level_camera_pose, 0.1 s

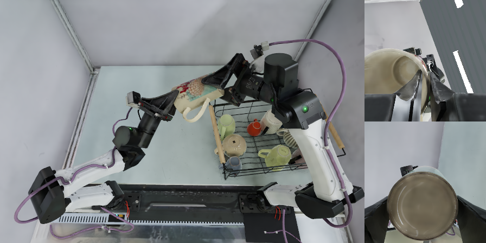R 76 510 419, -71 31 63, 49 86 13, 79. L -38 528 409, 46 -53 71, -44 -83 -33, 8. Camera 966, -3 86 51, 100 3 0
R519627355429531563549586513079 L490632352546447571456417467008

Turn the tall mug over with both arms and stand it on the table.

R521629354426518565535593513060 L492629352556456570469410468000
